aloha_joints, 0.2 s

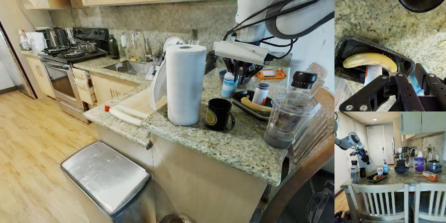R joints 2 -3 8 -118 -23 120 98, 568 28 163, 16 -31 -94, 97 22 9, 21. Camera 266 594 381, 69 -51 -52, -60 -80 -2
[0.035, -0.051, 0.143, -2.064, -0.395, 2.095, 1.702, 0.24]

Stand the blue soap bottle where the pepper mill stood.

[0.004, -0.002, 0.105, -1.955, -0.349, 2.038, 1.589, 0.70]
